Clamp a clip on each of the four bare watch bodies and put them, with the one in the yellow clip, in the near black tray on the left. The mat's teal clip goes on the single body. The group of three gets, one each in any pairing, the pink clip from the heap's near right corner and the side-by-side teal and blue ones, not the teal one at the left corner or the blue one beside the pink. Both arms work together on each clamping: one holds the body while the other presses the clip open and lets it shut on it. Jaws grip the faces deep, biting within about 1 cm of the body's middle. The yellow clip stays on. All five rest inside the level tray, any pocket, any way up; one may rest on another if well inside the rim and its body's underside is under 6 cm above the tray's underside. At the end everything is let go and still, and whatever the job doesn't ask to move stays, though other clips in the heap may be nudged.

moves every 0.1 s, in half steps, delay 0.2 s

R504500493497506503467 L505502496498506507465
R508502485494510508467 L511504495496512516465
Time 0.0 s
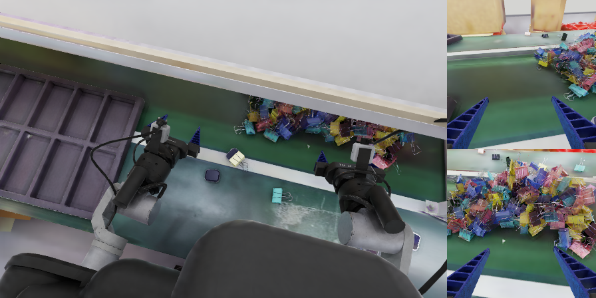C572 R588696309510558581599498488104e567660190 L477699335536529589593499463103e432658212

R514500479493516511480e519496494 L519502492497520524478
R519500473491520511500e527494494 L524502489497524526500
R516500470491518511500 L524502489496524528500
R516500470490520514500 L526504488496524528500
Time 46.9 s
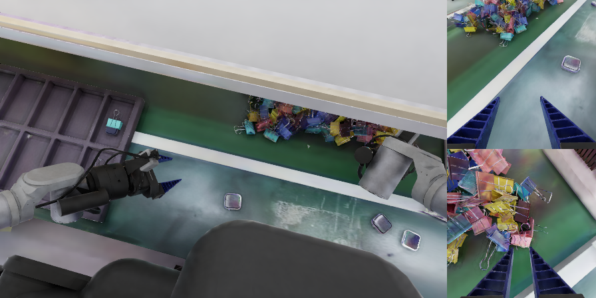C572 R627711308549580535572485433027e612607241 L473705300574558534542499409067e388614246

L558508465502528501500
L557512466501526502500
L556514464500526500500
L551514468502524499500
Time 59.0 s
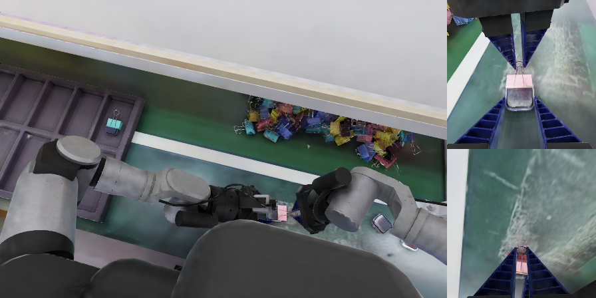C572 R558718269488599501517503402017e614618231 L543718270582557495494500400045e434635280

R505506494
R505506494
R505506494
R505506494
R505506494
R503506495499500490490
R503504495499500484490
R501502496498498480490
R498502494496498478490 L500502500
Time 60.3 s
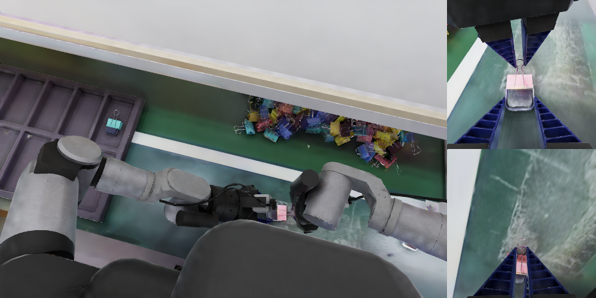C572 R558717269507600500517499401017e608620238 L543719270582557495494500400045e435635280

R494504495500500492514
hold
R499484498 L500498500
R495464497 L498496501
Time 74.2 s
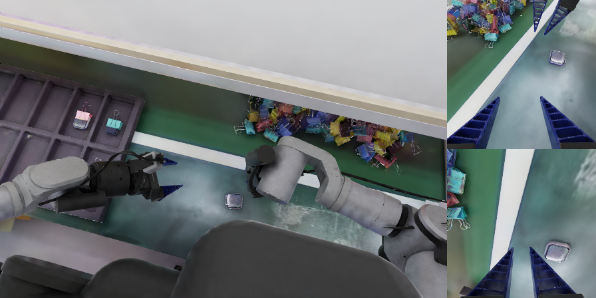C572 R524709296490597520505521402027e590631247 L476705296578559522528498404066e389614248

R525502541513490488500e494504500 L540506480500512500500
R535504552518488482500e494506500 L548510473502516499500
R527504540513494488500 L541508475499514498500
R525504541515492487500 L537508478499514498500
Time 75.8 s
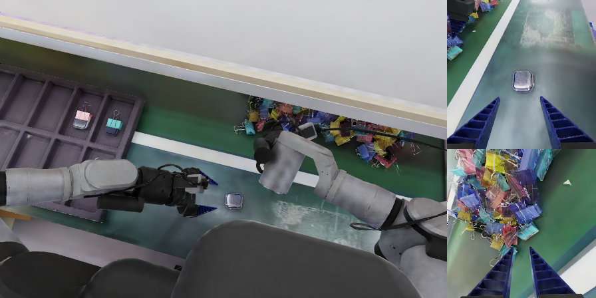C572 R544710328513582556537548420027e587630250 L503711281582557496495499400066e401622265

R504508507503498497500 L508504493
R504506505 L505504496500504500500
R499506498
R499506496
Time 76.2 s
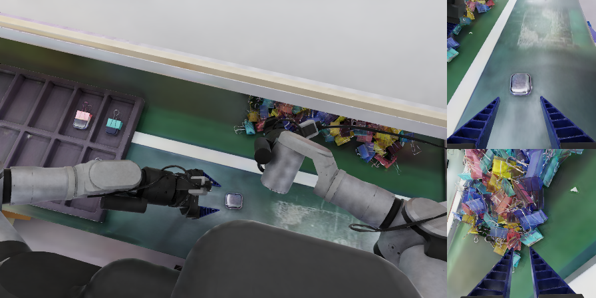C572 R546710331515580559539550423027e587631250 L505711280582557494493500400066e403623266

R497504497
R497504497
R497504497
hold
hold
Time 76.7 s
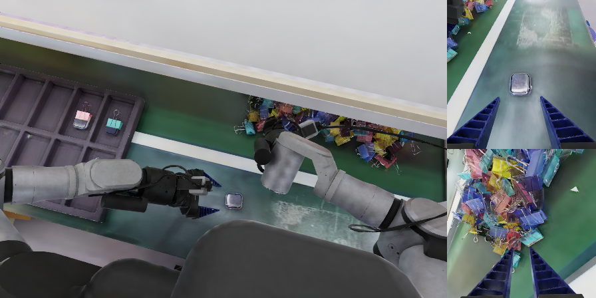C572 R545710330515580559539550423027e586631250 L505711280582557494492500400066e403623267

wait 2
R507508510 L504506499
R513514521499498498500 L508512500
R517518528 L513516500
R516520533 L513520502
R514522527 L515520502
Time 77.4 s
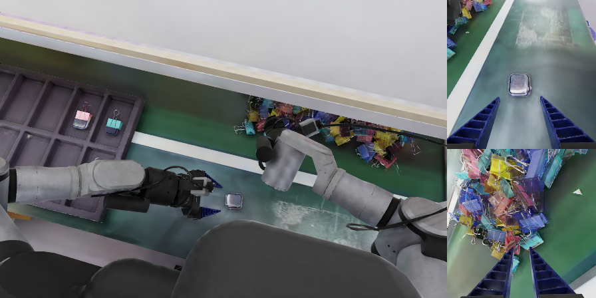C572 R547713333514580558540549423027e585631250 L506713279582557493492499400066e404624267

R511522522 L515520502
R504516513 L515516502
R505512509 L513514502
R502508508 L513512502
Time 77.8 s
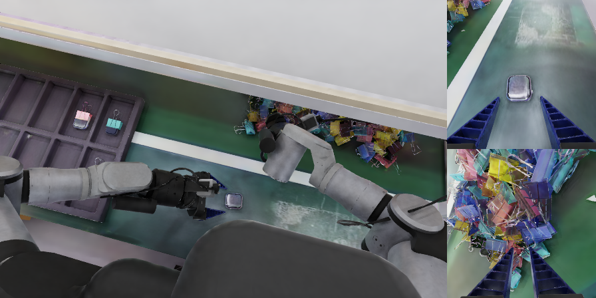C572 R549717338514580558540549423027e582632252 L509716279582557493492499400066e407628267

R502508508 L513510502
R501504504500498500474 L511508501
R501500502500498500474 L507506502
R500500500500500500484 L505504503
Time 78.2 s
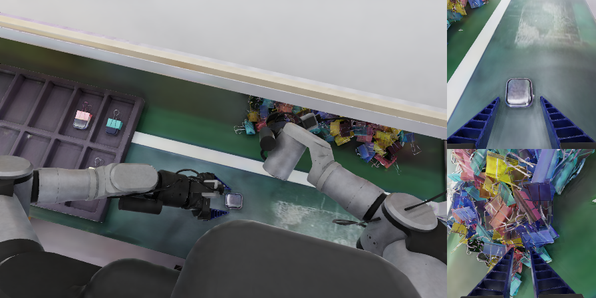C572 R549719339515580558541549423022e580632252 L512719279582557493492500400066e410630268

R502500499500500500484 L505504503
R498498492500500500484 L504504501500500500460
R491496484 L501502502500500500460
R484498474 L501500502500500500460
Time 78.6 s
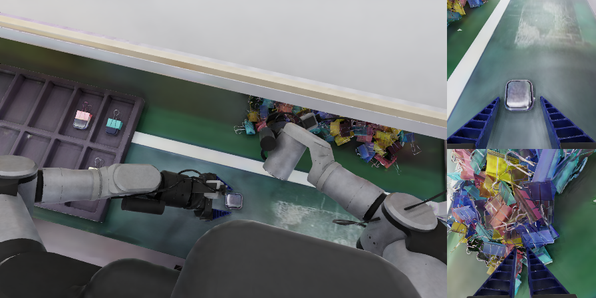C572 R549719339514580559541549423017e580632252 L513720279582557493492500400060e411631269

R482500468 L501498502500500500460
R478500463 L501488502500500500460
R475500459 L500480500500500500460
R476492461e508518479 L499470502
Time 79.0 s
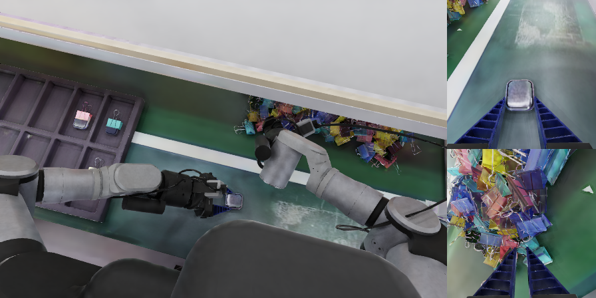C572 R546719334515580559541549423017e582633250 L513720279581557493491499400045e411631269

R481482464e511516480 L498464501
R488468481 L501470502
R494462494 L500482500
R496462499 L498488501
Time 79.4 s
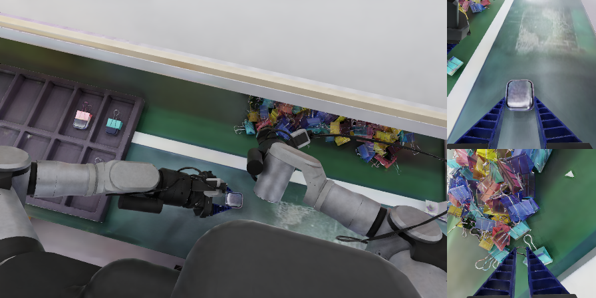C572 R542717326515580558542548423017e583636247 L513715279581558493492499400045e410627271

R496470499 L499490502
R498482501 L501492502
R500484500 L499496502
R500482500
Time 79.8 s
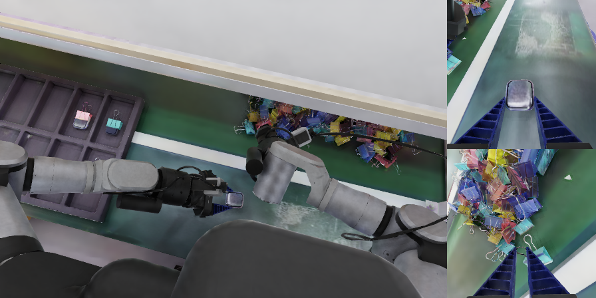C572 R541711325514580558541549423017e585634247 L513712279581557492491499400045e409624273

R499482502
R501482502
R500482500
R498482501
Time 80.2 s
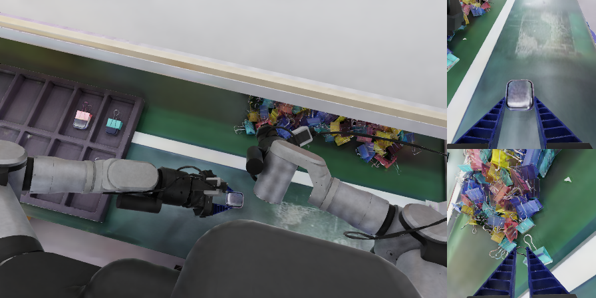C572 R541708325514580558541549423017e586633248 L513711279581558492491499400045e409624273

R498490501
R501494502
R503496503
R502496501
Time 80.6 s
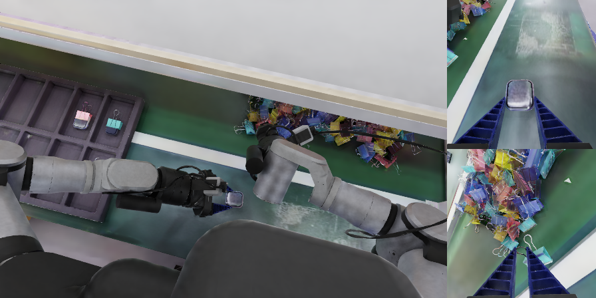C572 R541706324514580558541549423017e587633248 L513711279581558493491500400045e409623273

R501496502
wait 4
R505500484499510502490
R513500467497518505490
R516502449495524510490
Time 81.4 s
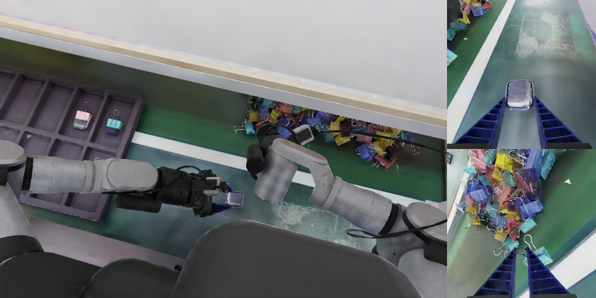C572 R541705325514580558541549423017e587633248 L513711279581558493491499400045e409623273

R519502440495530510490
R518502436495530510490
R518502436495530510490
R521500437495532510490e509528462
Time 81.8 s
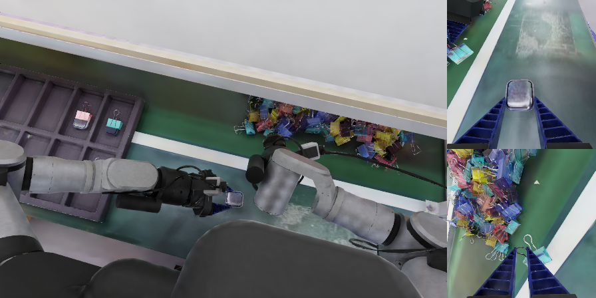C572 R545705314521583552521548415017e589636244 L513711279581558493491499400045e409623273

R518500436495530510490e507528460
R516502435495530512490
R520502435495532510490
R520500435495532510490 L505502496
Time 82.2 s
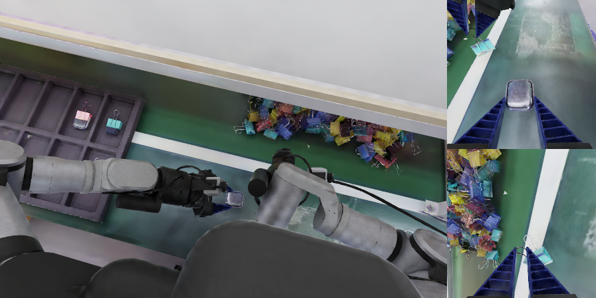C572 R549705300526587543497545411017e591641237 L513711279581558493491499400045e409623273

R518500436495530510490 L510502493
R520500435495530510490 L519502488
R520500435495532510490 L523502485
R520502435495532510490 L526502482
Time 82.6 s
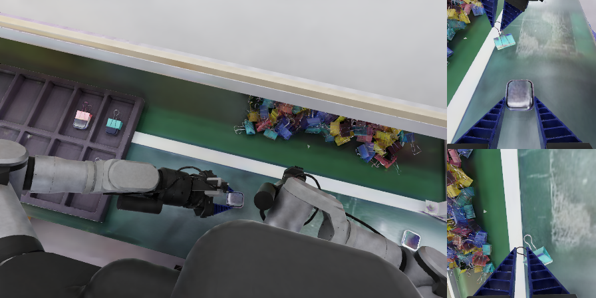C572 R553705287528590533472541413017e593644229 L514712279581558493492499400045e410624274

R520502435495532510490e521500466 L528504481
R517506445497530509490e521496473 L530504481
R513510454496524507490 L530504481
R507522469494520508490 L530504482
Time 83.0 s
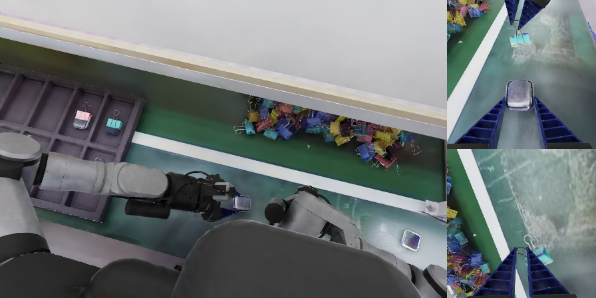C572 R558706274528593523449535422017e596646222 L519712276581558493492500400045e414624277

R504530486496520507490 L528506483
R503530495497516511490 L525508486
R499528498498510515490e524486491 L522510491500498500490
R504522499501506518490e539474484 L522510496
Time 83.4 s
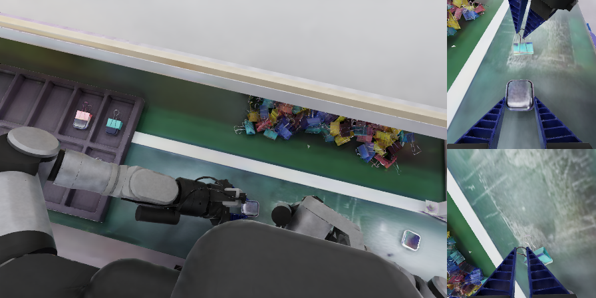C572 R559710269525595517436529429017e598646217 L525713272582557493492499400045e420625280

R504516499503500522490 L521512494
R503518495499500525490 L520512496
R505518494499502523490 L518512497
R505514494500502513490 L510508499
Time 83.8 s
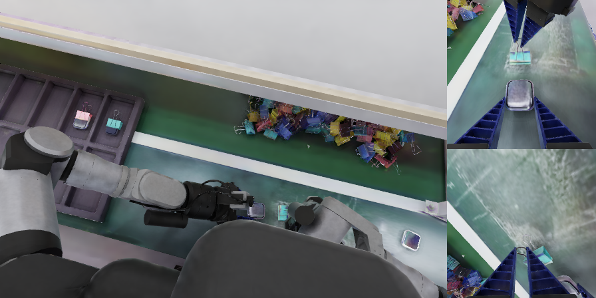C572 R558714270510598517430519431017e604642212 L530715271582557494493499400045e424627281

R506514494499502509490 L510508499
R506516494500500513490 L512508498
R506516494500502515490 L514508498
R508512493499502509490 L508506500
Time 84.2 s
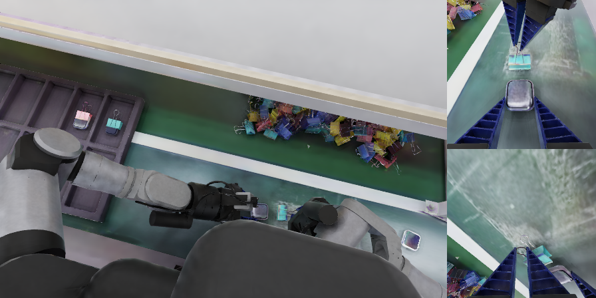C572 R558715270498598518428511431017e608639207 L532717271582557494493499400045e427629281

R508514493497502509490 L508506500
R508518491498502513490 L510508499
R508516491499502511490 L510506499
R510512491 L504502499
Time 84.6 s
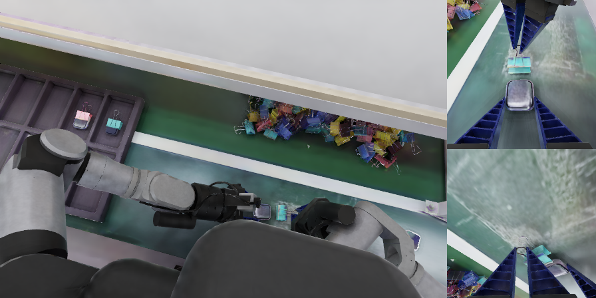C572 R558716270490598519428506431017e610637204 L534718271582557494493499400045e429630281

R510510493
R510510491
R510510491
R510510491
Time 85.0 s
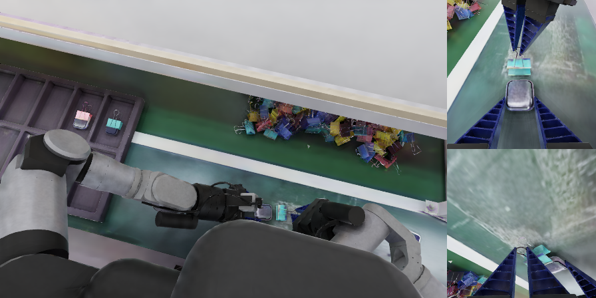C572 R557717270484597520427502431017e611636202 L535718271582557494493500400045e430631281

R510510491
R510510491
R510510491
R510510491
R510514491 L511500501
R510518491 L519500500
R510516491 L521500502
R508512491 L518502503
R507512489 L511502501
R507512489 L509502501
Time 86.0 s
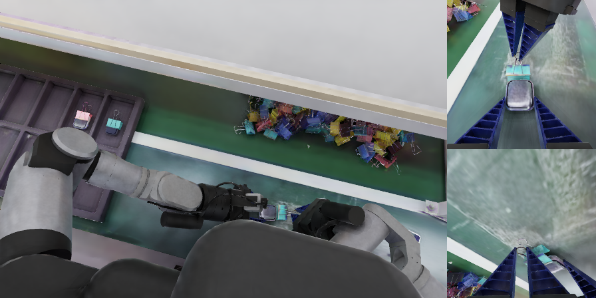C572 R558718270484597520427502432017e611636201 L538718270582557494493499400045e433631282

R507510489 L511502501
R507510489 L511500503
R507512489 L511502501
R507512489 L513502500
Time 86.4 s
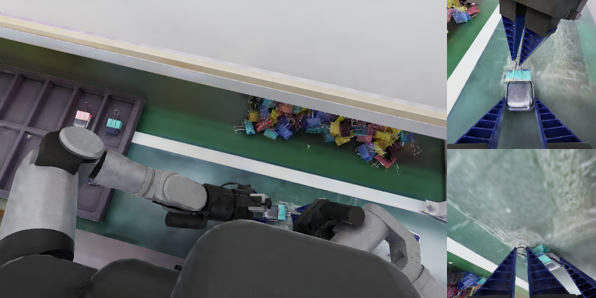C572 R558718270484597520427502432017e611636201 L541718270582557494493499400045e436631283

R507510489 L513500500
R507510489 L507500502
R507512489
R507512489
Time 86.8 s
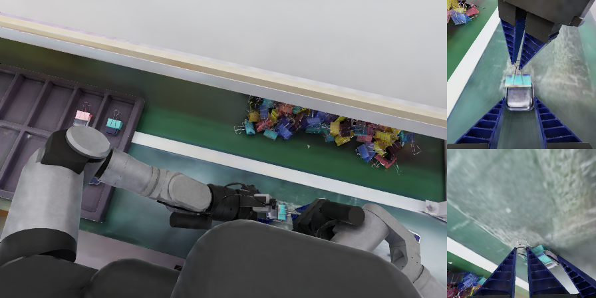C572 R558718270484597520427502432017e611636202 L543718270582557494493499400045e438631284

R507510489
R507510489
R507510489
R507512489
R507512489
R505508490495500489490
R503506491495500483490 L500502500
R501506491496500478490
R501506491496500478490
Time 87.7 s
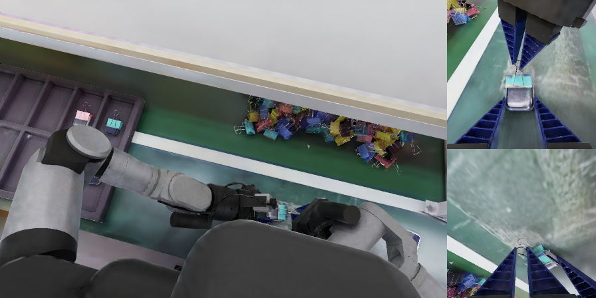C572 R558718270486597519427503432017e611637202 L543719270582557494493500400045e438631284

R499504490496500478490 L500502500
R497504490496500478490
R497504490496498480514
R495504491497498482513 L500502500
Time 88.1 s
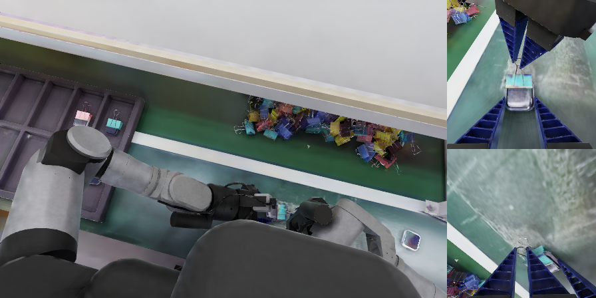C572 R558717270503598518428515432017e606642208 L543719271582558494493500400045e438631283

R495506491497500490510 L500502500
R496502499
R498484494 L498498499
R495466491 L496496499
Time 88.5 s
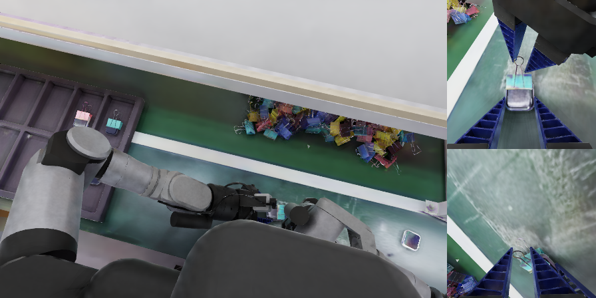C572 R557717269513598516430521432029e602644213 L543719271582557494493500400045e438632283

R512454498 L492490502
R534452502 L489486505
R552466501500498500540 L478472504
R560482496499496502540 L468460504501498502490
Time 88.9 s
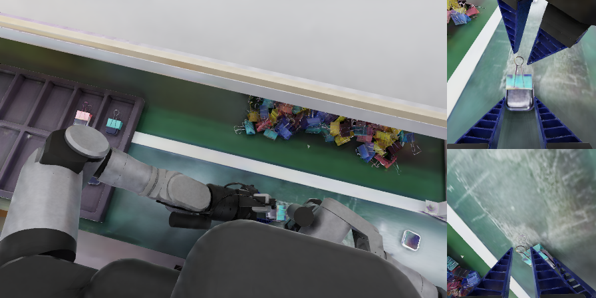C572 R558712267513598516430520431029e603643213 L543718270582557493493499400045e438631284

R566494490496494501529 L456460507501494502490
R567500486496494501510 L448464507500492500490e436478488
R566504484496494501500 L438480510500488500490e423492473
R568506483496494501500 L438486510498484499490
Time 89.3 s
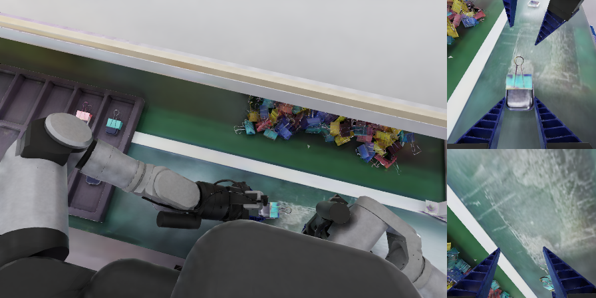C572 R570707267511598515432518429070e612634208 L537711271581558495495499400045e433624286

R567504486494494502500 L436490511498484501490
R569504485494494502500 L435492513498482501490
R569504487496494501500 L435492513498482501490
R570506483496494501500 L435494513499482502490
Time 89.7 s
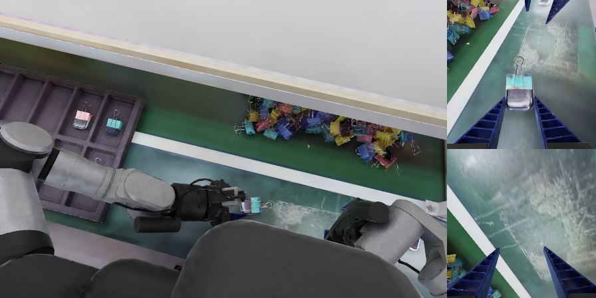C572 R584708263508599512437514424072e620623201 L522708274581558504506499400045e416621280

R569504485496494501500 L435492513501484502490
R571504485494496502500e508472477 L435492513500484500490e441490443
R569504485494496502500e506478479 L435494512498482501490e442488440
R571506485496496501500 L435494512498482501490
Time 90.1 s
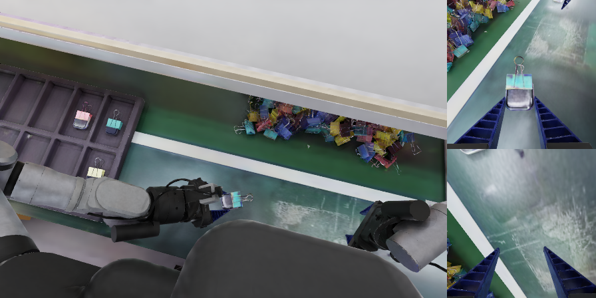C572 R596708261506599510441511420072e623615196 L510707277580559513517499401045e406619273

R571504485496494501500 L435492513498484501490
R570504483496494501500 L433494514499484502490
R571504485496494501500 L433494512501482502490
R570506483494496502500 L435494512501482502490
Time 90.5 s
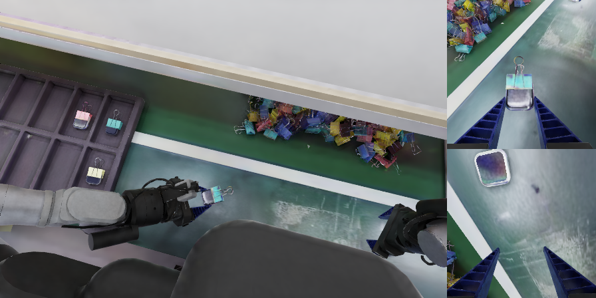C572 R610709258504600506445507417072e625610193 L497705279578559522529498404045e395615261

R571504485496496501500 L432494510499484502490
R567502486496496499500 L437494513498486501490e474478441
R545502490 L458498506501490502490e483490457
R536502493498498501500 L464500507501490502490
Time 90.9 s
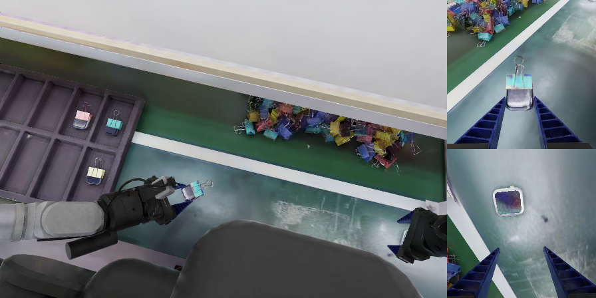C572 R625710254501600503451503413072e625607193 L482703282573560532542498409045e388610250

R533504492499496502500 L467494508500492500490
R535504491498498501500 L462498507501492502490
R527502494 L469500507499494502490
R516502497 L480500504
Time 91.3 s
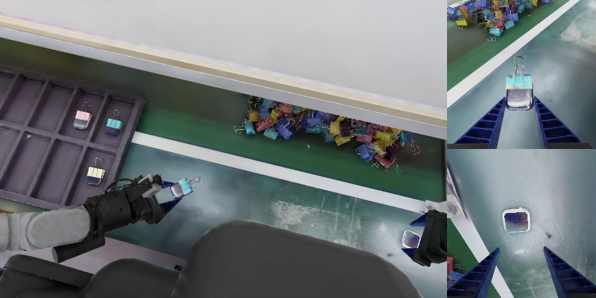C572 R632710253501600502453502412072e626607193 L475703284571560536547497412045e386608243

R512502498498498501500e498512501 L485498505501498502490
R511502497 L484500503501496502490
R516500497 L485498505
R513502496 L484498503500496500490
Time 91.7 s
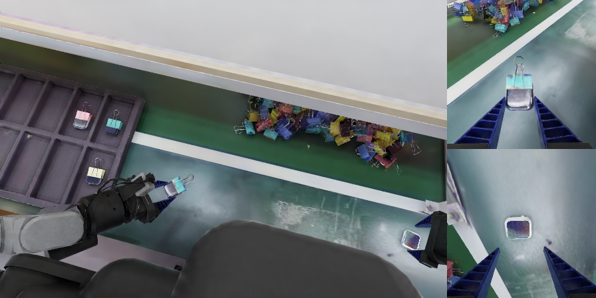C572 R636710251501600500454501411072e625608194 L471703284569561538550497414045e385606241

R513502496498498501500 L482498503
R513502496 L483498505501496502490
R510502497 L489500505
R503504497
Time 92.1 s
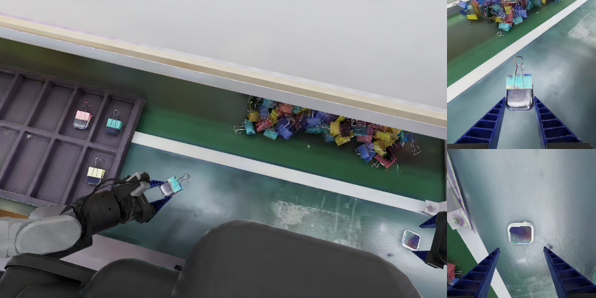C572 R639710251501600500455500411072e625609194 L468702285568561540552497415045e384604240

hold
hold
hold
R498510499 L482498503502496499490
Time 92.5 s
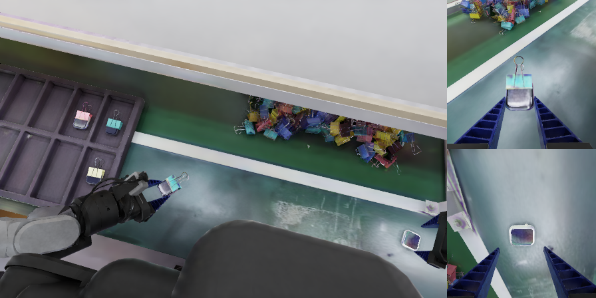C572 R640710251501600500455500411072e625609195 L467702285568561541553497415045e384603240

R498516499 L465498509500492500490
R499522498 L443504511499488502490
R502524499 L435502513501484502490
R500524500 L430504509499484502490
R500522500 L431504508499484502490
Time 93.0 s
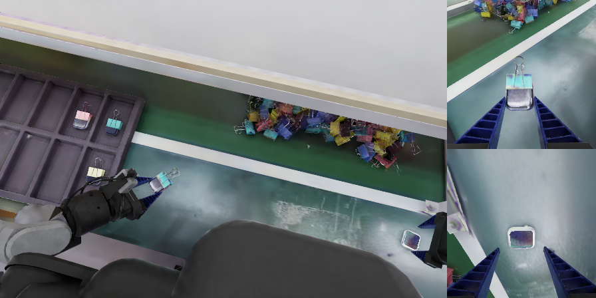C572 R640713251500600500455500411072e625611195 L459702288565561546559497420045e384600240

R501520498 L430504511499484504490
R501520498 L430504509499484502490
R502516499 L430504511499484502490
R500512500 L430504509499484502490
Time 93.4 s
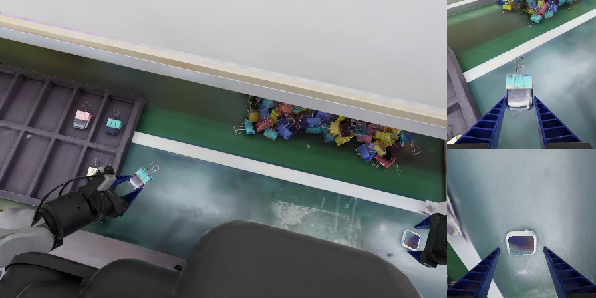C572 R640718251500600500455500411072e624614196 L445702290558562553569498428045e384595241

R502510499 L430504511499484502490
R499510498 L430506511499484502490
R499506498500500500460 L430504511499484502490
R500502500500500500460 L430504511499484502490
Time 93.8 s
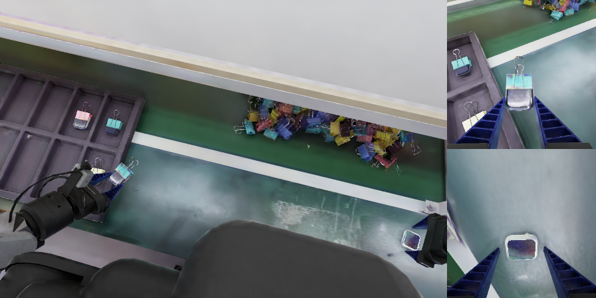C572 R640720251500600500455500411072e623616197 L431702293551562560577498437045e384592242

R502502499500500500460 L430504511499484502490
R500502500500500500460 L430506511499484502490
R500492500500500500460 L430506511499484502490
R500482500500500500460 L430506511499484502490
